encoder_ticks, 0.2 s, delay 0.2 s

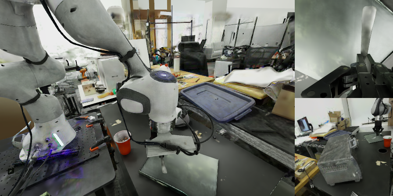R joints -61 25 15 -131 2 152 -115, 372 -348 62, 4 14 -99, -91 41 2, 9. Camera 176 -647 485, 42 80 -42, 86 -50 -8
1357,2336,2217,560,2070,3777,735,9

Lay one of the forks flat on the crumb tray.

1328,2433,2238,635,2089,3779,700,0
